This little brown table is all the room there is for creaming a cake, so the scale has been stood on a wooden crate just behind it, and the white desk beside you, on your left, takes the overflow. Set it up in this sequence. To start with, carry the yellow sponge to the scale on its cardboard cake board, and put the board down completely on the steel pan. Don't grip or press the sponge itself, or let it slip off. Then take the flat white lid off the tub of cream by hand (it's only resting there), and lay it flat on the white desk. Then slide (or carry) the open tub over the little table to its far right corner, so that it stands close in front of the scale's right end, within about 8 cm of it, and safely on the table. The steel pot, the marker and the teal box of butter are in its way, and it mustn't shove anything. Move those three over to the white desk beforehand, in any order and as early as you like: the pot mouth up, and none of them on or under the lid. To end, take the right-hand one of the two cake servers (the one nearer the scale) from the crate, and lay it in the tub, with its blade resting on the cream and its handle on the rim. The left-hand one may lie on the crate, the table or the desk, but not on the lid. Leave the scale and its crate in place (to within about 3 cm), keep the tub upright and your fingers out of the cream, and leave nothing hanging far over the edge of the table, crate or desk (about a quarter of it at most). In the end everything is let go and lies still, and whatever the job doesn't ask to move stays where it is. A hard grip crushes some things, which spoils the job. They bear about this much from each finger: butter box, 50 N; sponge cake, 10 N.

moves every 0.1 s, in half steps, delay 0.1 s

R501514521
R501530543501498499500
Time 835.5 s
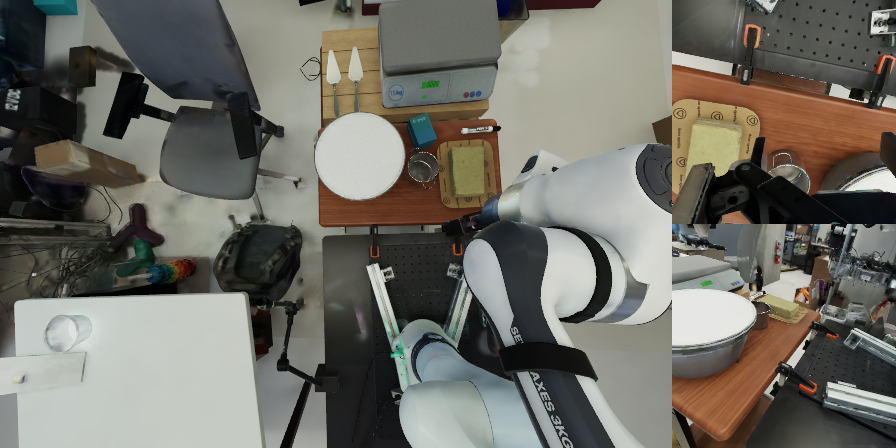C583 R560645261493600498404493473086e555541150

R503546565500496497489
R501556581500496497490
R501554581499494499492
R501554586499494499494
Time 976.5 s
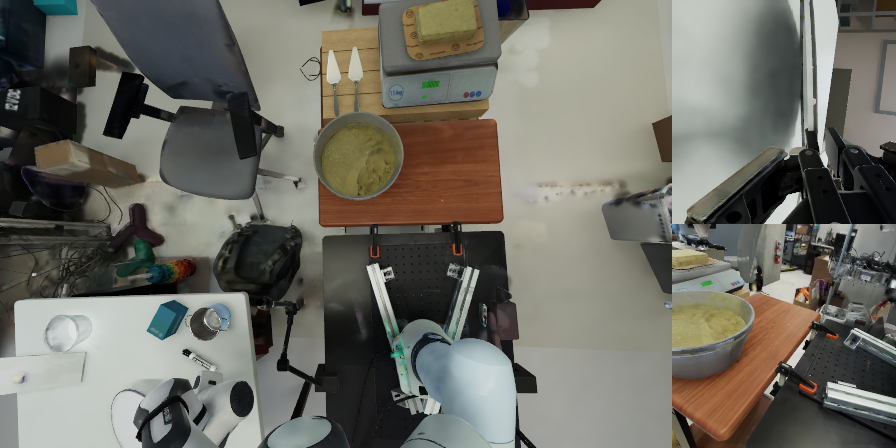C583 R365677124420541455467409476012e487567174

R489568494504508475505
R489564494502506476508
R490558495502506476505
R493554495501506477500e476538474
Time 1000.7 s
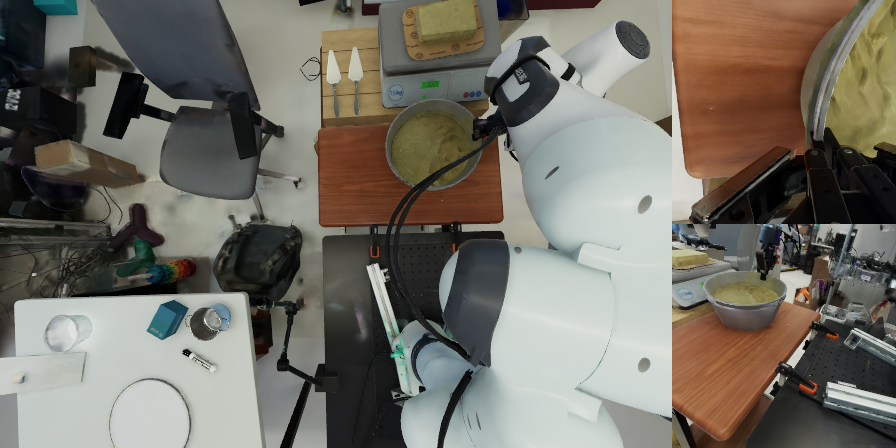C583 R587682326480598500403480490005e547563233

R606510509494496497495e525548542
R587510506494496497495
R596510507494496497495
R599510507494496497495
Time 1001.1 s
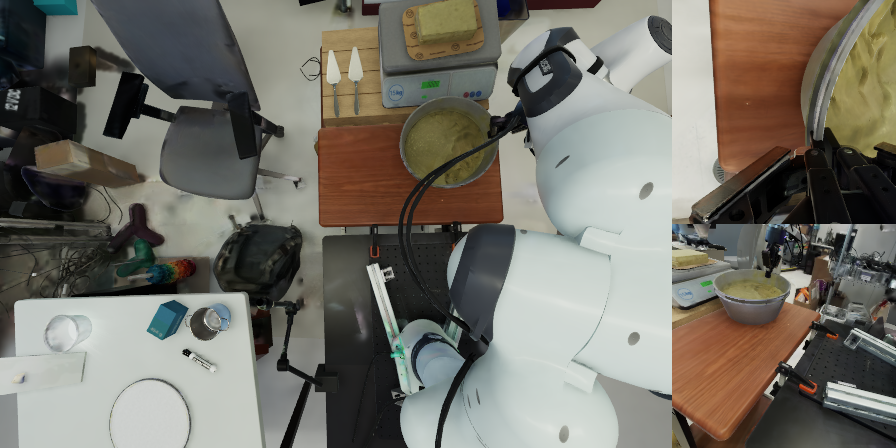C583 R597682327480598501403480490005e551566236

R586510505494496497495
R585512503493496495495
R579512503492496497495
R572512501492494497495
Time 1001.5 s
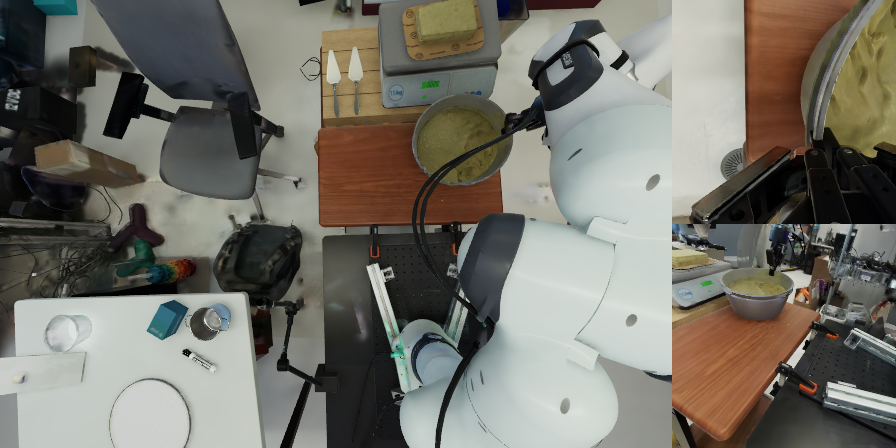C583 R606682329480598501403480490005e554569239

R568516500493494498495
R562518497493496498495
R555520495493496498495
R546518493493496498495
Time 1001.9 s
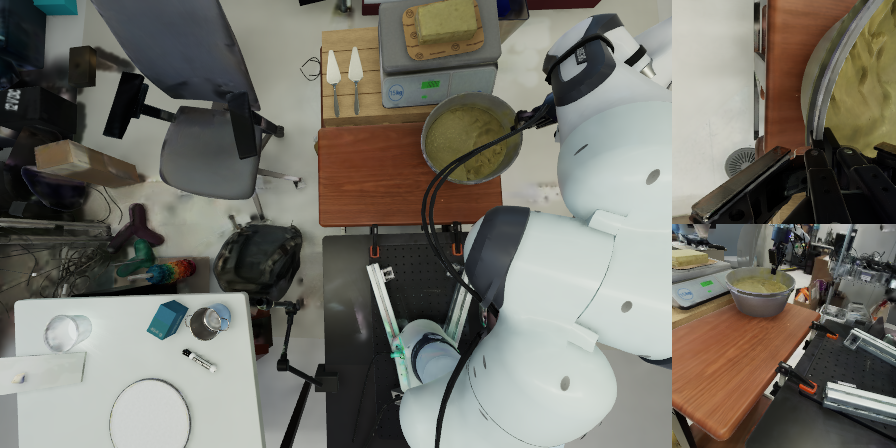C583 R612682330480598501403480489005e557572241

R538524494493496498495
R534528493493496498495
R533528491494496497495
R533532491493496495495
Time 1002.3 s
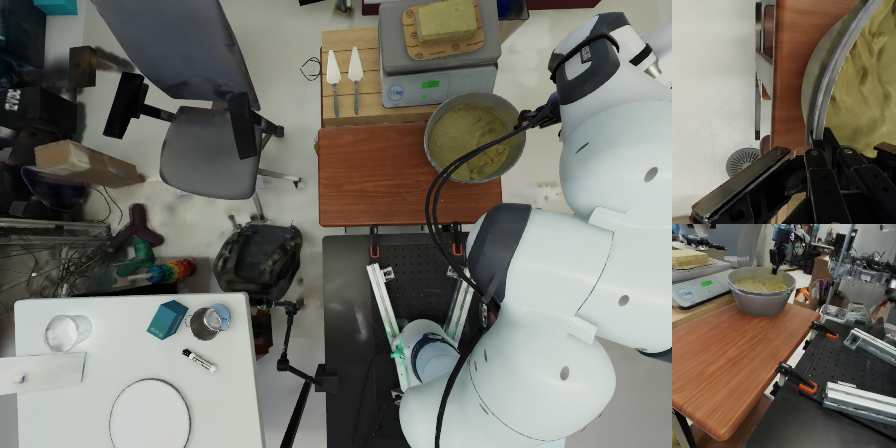C583 R613683330480598501403480489005e558573242

R534534490493496495495
R533532491493496495495
R532530490494496497495
R532528490494496497495
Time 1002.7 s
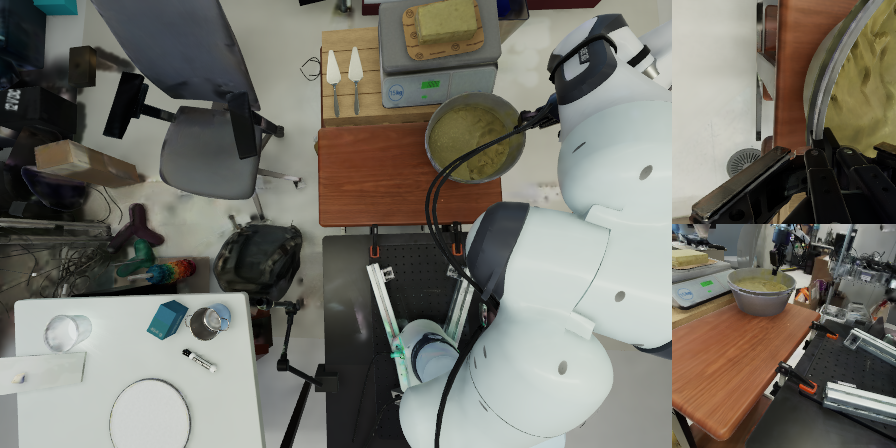C583 R614684330480598500403480489005e558574242

R529526490494496497495
R529524490494496497495
R529524490494496497495
R526522490494496497495
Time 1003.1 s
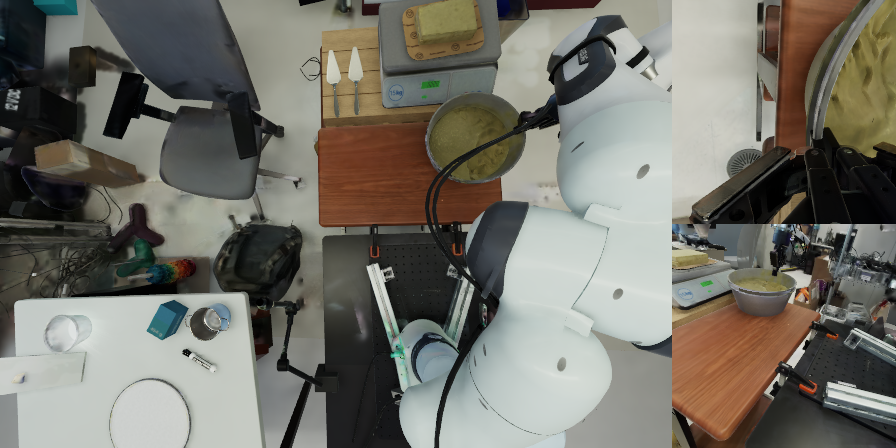C583 R615685330480598500403480489005e559575243

R522516491494498497495
R513508493
R510506493
R507506493
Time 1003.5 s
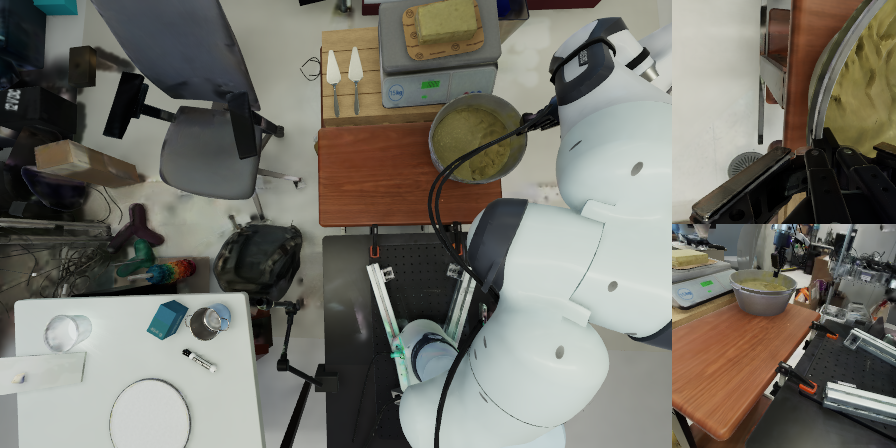C583 R617686330480598499403480488005e560577244

R506506492
R506506492
R506506492
R506506492
R505506490
R503506492
R503506492
R503506492
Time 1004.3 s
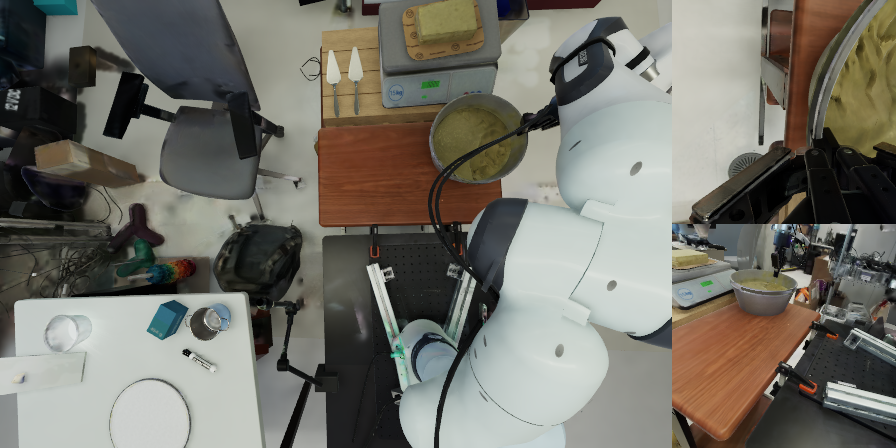C583 R617686330481598498403480488005e560577244

R502506493
R502506493
R500506494
R500506494
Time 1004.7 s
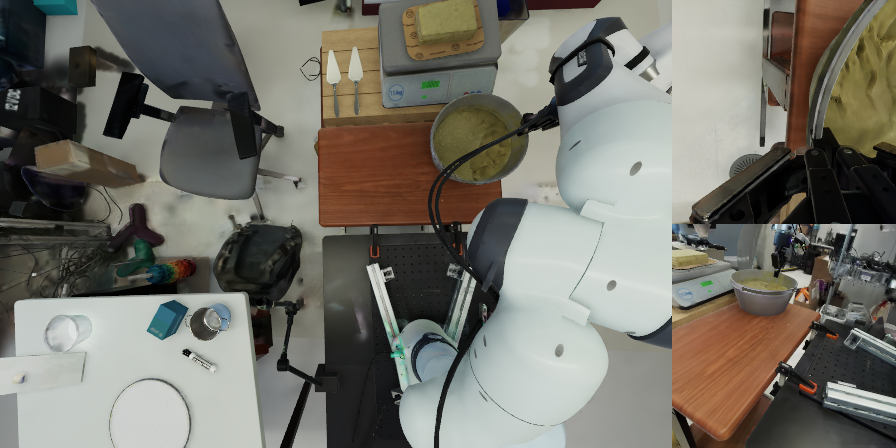C583 R617686330481598498402481488005e560577244

R500506494
R500506494
R500506494
R500506494
R500506494
R500506494
R499506496
R499506496500500500531
R499506496500500500531
R499506496500500500530
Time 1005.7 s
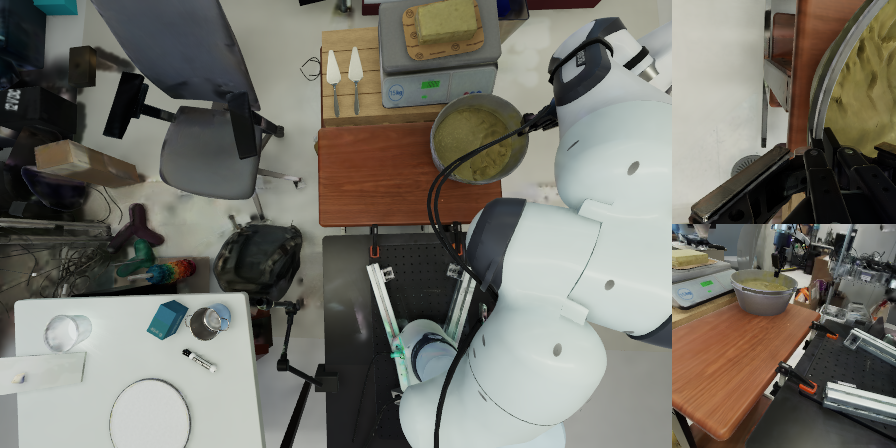C583 R619687328483598496402482488015e560577244

R488504505501500504521
R477502513505500506512
R472498517505498506500
R474496519505500506500
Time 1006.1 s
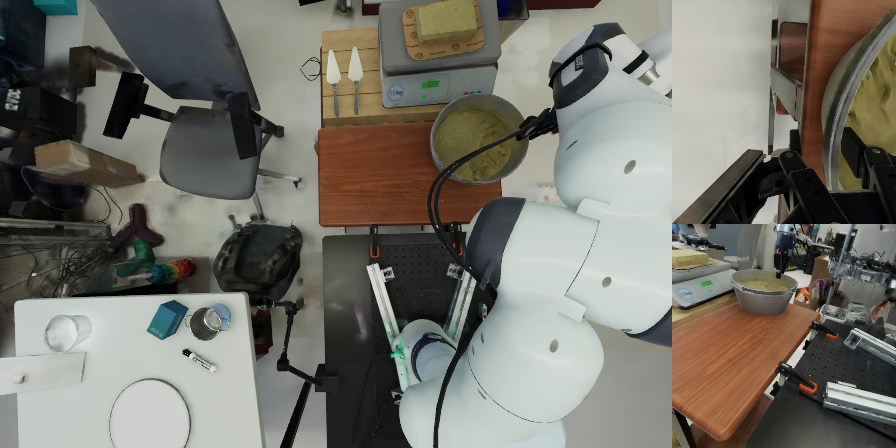C583 R620688327484599495402483489036e560578244

R477494516505500506500
R482494513505500506500
R490492509505502506500
R495492507504502504500
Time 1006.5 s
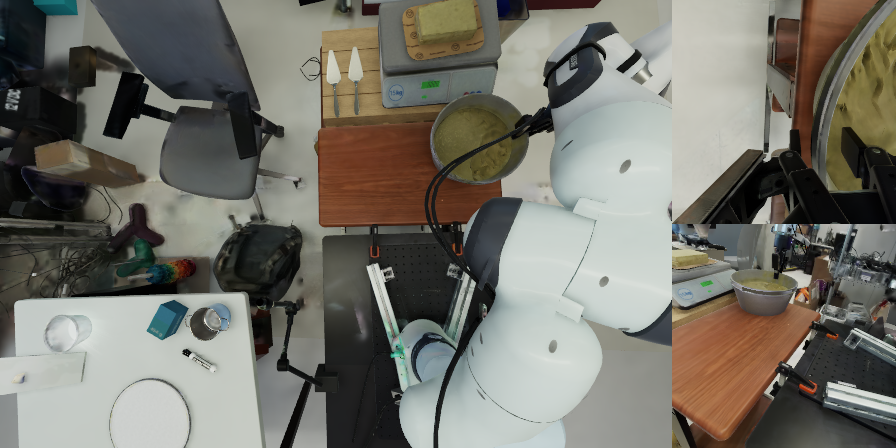C583 R618688329483598496402482488036e559578244

R498492504
R500496500
R504476499
R509454498
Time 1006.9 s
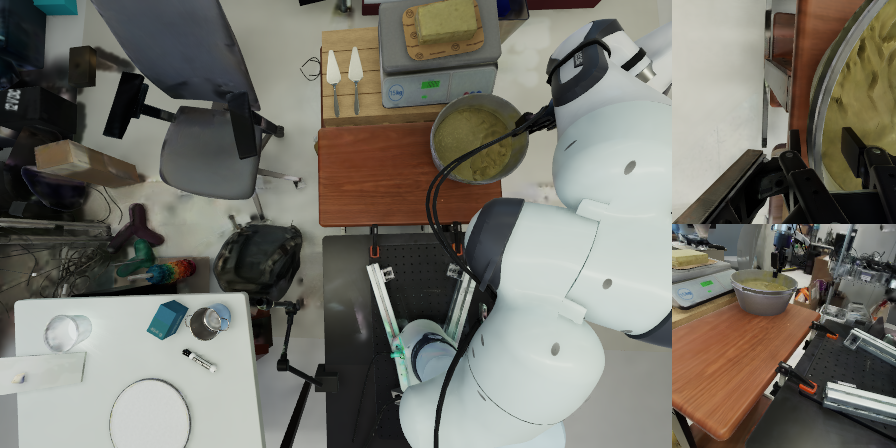C583 R618687330482598498402482488036e560576243

R507416502
R503384503
R474402507500500497500
R449432512500502494500
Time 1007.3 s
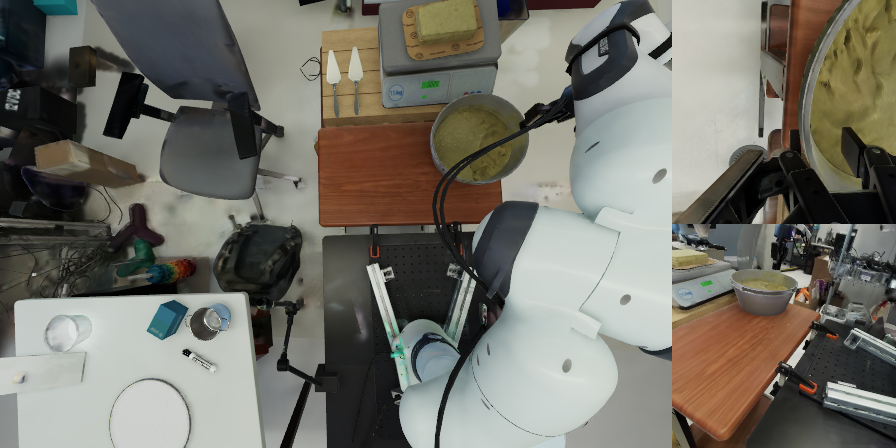C583 R617674332479598502403480487036e559573241

R426468511499504493500
R410496509498504491500
R410508509500504489500
R415510508502506487500
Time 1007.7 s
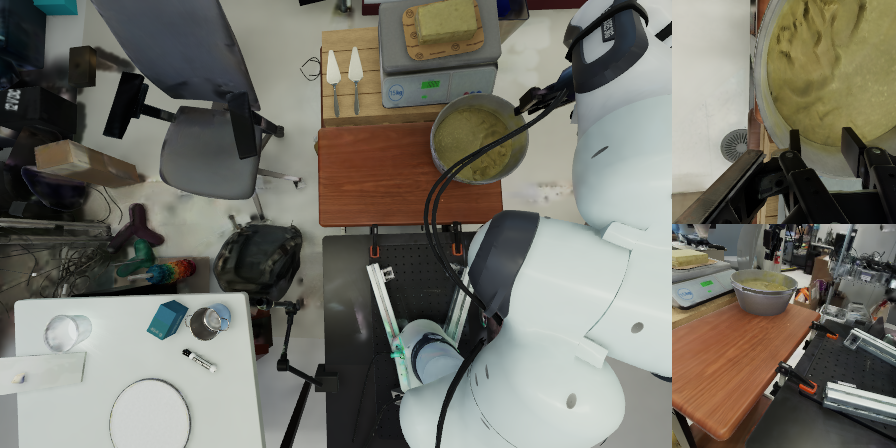C583 R605669338480598506403481487036e555568238

R415506508503506489500
R415500508505508490500
R416498509506508492500
R416498509507508493500
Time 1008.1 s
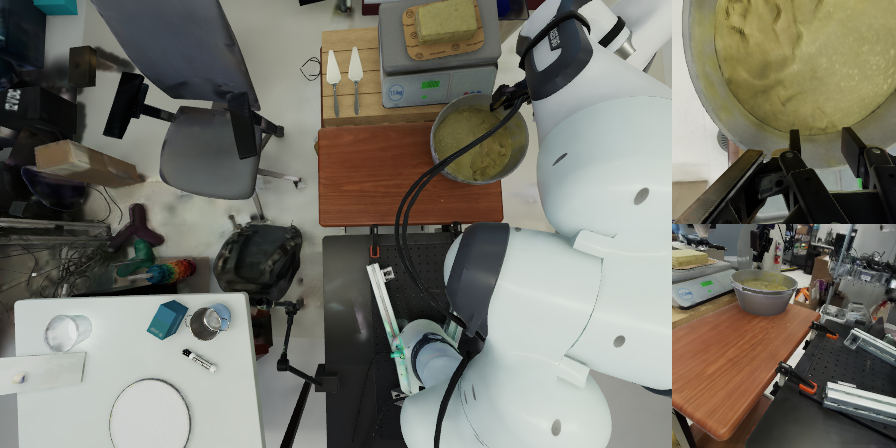C583 R591670342483598510402485487036e548565236

R416498512507508493500
R415500514507508493500e447488481
R410500518509508495500e447490484
R411500519509508495500
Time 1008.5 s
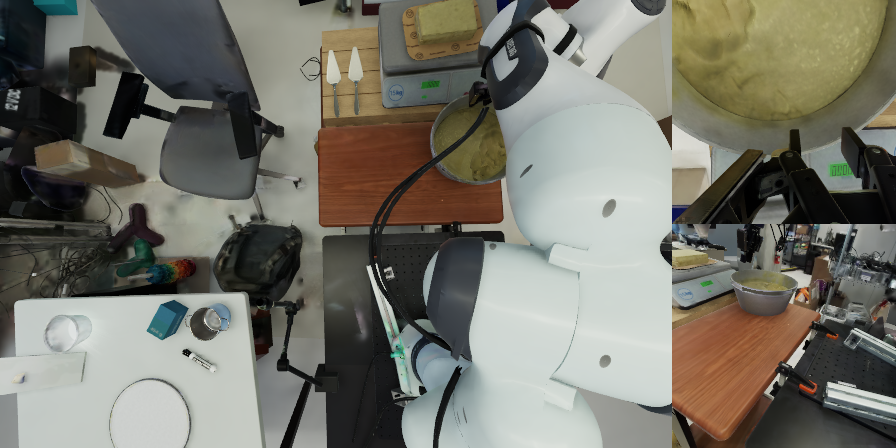C583 R577670345485598515402487488036e541563233

R416500521507508493500
R418502521507508493500
R418502521509508495500
R420504522509508495500
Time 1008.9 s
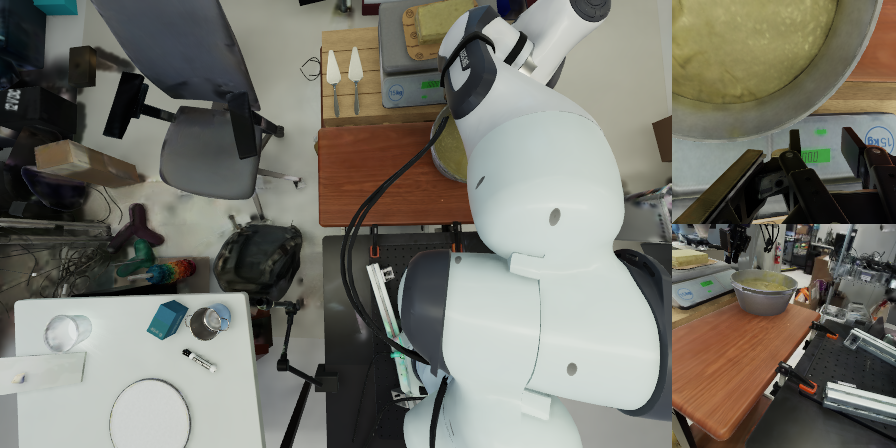C583 R562670350487597520401489488036e535563232

R418510524509508495500
R417516525509508495500
R417522528509508495500
R418530529509508492500
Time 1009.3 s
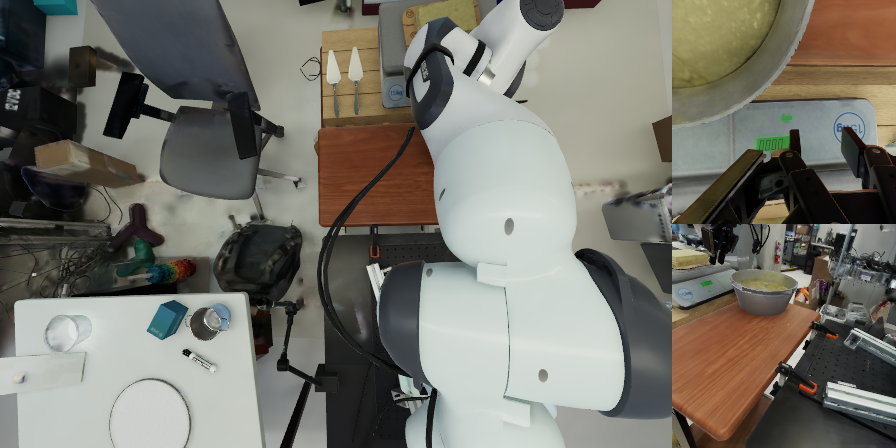C583 R549670353488596526401490490036e530563230

R419538531509508492500
R421542532509508492500
R421544535509508492500
R422544539509506492500
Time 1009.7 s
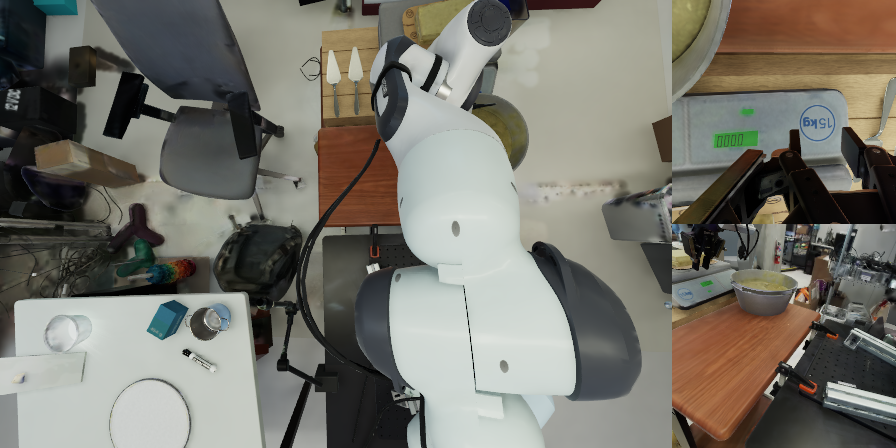C583 R535674356490595530401492491036e524566231

R420542543509506492500
R419542548509506492500
R417544549509506492500
R417544549509506492500
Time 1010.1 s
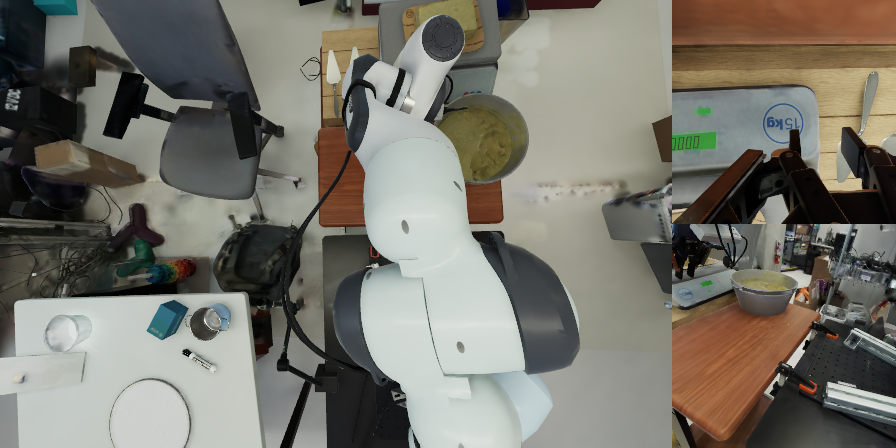C583 R523679360492594534400494493036e518571232

R417546549509506492500
R422544548509504492500e438578516
R430540545509504492500e443574515
R442534543509504492500
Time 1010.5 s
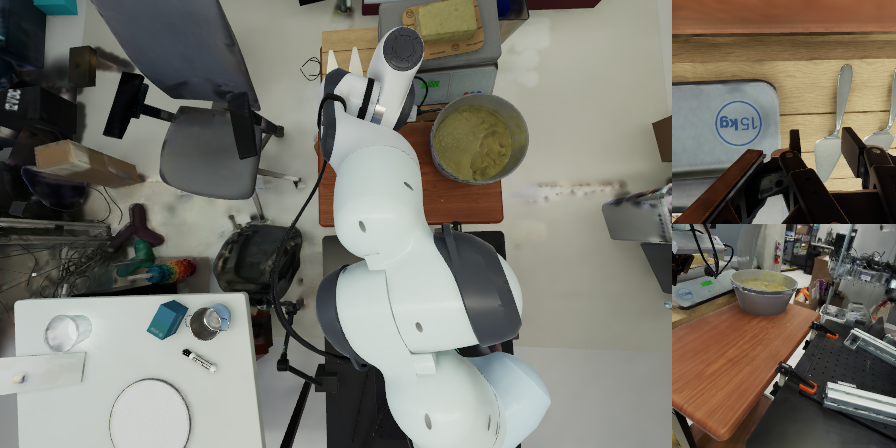C583 R510684364493593537400495494036e512577233

R463524537509504492500
R470520533506504492500
R478516529506504492500
R478514526505502493500
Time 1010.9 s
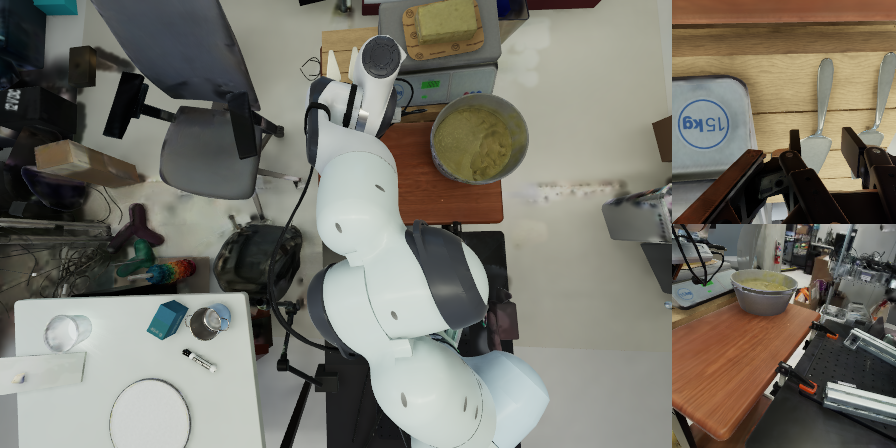C583 R505687366495592539400497495036e508582234

R476514525505502493500
R476514522505502493500
R478516520505502493500
R479516519505502493500
